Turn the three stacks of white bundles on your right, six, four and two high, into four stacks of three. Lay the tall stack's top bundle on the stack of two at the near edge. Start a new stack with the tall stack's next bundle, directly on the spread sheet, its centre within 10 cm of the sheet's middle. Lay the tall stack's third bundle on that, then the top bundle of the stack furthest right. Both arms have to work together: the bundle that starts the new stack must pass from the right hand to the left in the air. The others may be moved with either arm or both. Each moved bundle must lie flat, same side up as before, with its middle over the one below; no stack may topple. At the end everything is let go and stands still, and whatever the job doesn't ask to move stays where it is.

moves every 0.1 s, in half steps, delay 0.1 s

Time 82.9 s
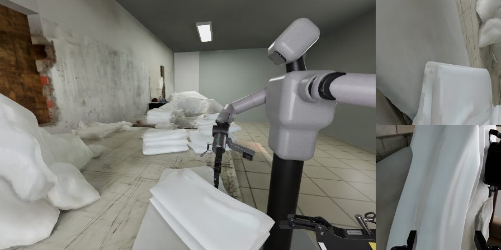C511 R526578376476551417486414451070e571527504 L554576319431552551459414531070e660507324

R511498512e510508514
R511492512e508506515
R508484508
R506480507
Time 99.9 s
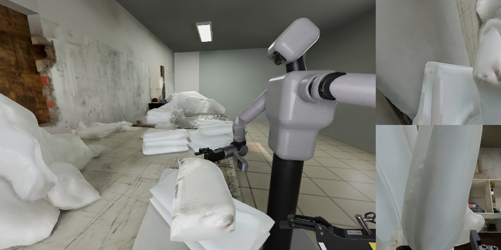C511 R509570401414501448499400499059e591549509 L554576319431552551459414531070e660507324

R505512497500500498490
R503510497
R503510497
R503506497
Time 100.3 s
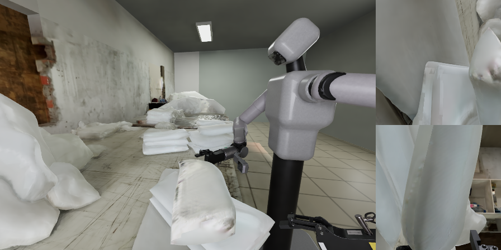C511 R509572401414502449499400499059e592549509 L554576319431552551459414531070e660507324

R503506497500502500490
R503508497
R505510497
R504508499
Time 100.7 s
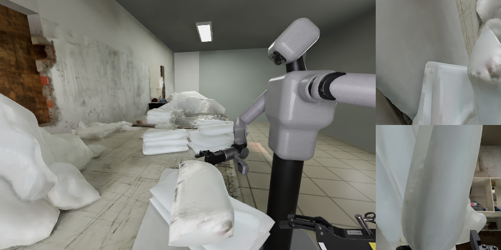C511 R509572401414501449499400499059e592550508 L554576319431552551459414531070e660507324

R504508499
R504508499
R505508497
R505508497
